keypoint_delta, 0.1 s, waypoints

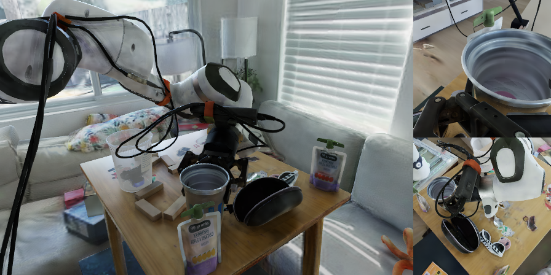R -14 316 457, -29 41 -86, -95 0 32, 83. Camera 398, -1 38 92, 100 3 0

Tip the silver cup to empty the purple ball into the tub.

R500497498503503500495503505
